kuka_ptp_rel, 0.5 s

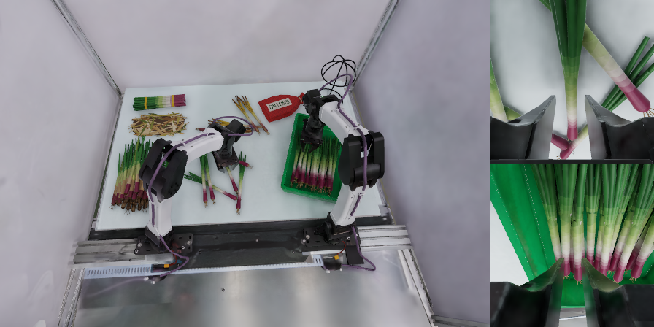R joints 8 107 86 -64 3 26, 331 -249 91, 8 -4 -100, -31 -95 2, 20. L joints -39 115 81 -51 -9 -56, 291 72 30, 17 6 -98, 31 -95 0, 34. Camera -169 13 963, 45 -1 -89, -5 -100 -1

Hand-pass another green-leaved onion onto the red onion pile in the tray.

R: PTP_REL {A1 -0.05, A2 -0.12, A3 -0.09, A4 0.06, A5 -0.01, A6 -0.05}
R: GRIP(19.4)
L: PTP_REL {A1 0.07, A2 0.11, A3 -0.29, A4 0.41, A5 -0.01, A6 0.07}
L: GRIP(33.6)
